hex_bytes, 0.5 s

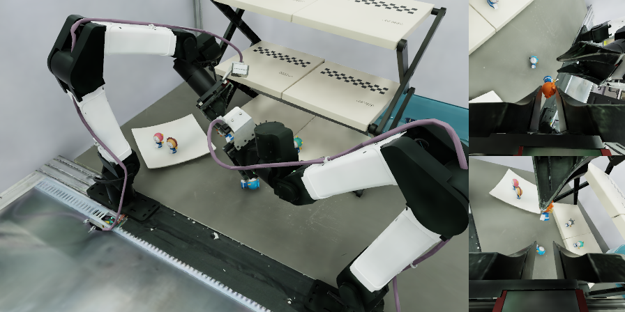R 25 552 653, -42 28 87, 77 -39 50, 38. L -26 527 724, 68 60 -43, 6 -62 -78, 29. Camera 700, 0 65 76, 100 0 0

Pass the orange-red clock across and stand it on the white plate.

7317928C5A1F4EF59F8406BD55460CA9E6B4940DC8
